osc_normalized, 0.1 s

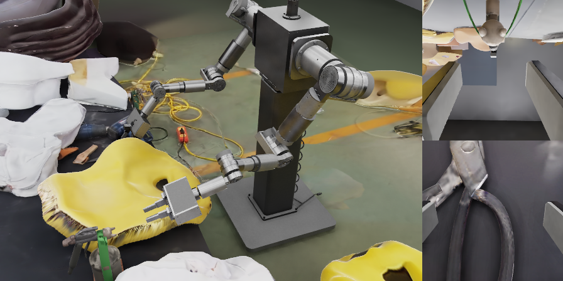R 664 -323 388, 65 6 -76, 8 -100 -1, 66. L 709 447 614, 96 -4 -27, 4 100 -1, 39. Camera 872 1474 1597, -28 -78 -56, -94 34 0

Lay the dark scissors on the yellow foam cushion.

[0.000, 0.000, 0.000, 0.000, 0.000, 0.000, -0.64, 0.005, -0.004, -0.013, 0.000, 0.000, 0.000, 0.05]
